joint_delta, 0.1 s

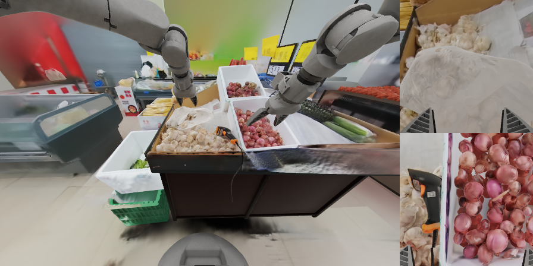R joints 123 -63 -156 -122 165 -42 -54, 505 -264 233, 51 2 -86, 3 -100 0, 119. L joints -91 30 129 -99 -166 20 51, 682 89 269, 69 -1 -73, -2 -100 0, 74. Base. Camera 46 24 474, 84 0 -54, 0 -100 0

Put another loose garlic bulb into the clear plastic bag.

L499502499499497502501502 B500500500
